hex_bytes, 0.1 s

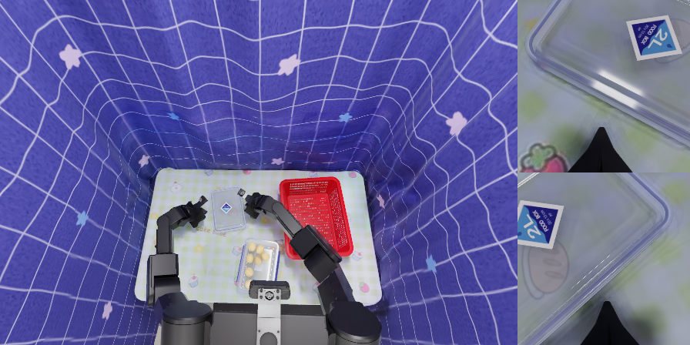R -80 1283 495, -50 81 31, 52 0 86, 0. L -272 1285 464, 47 80 38, 62 0 -78, 0. Camera 1299, -2 89 46, 100 2 0

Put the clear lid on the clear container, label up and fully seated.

8247D58188058077FCFFF821817810800800800FFF
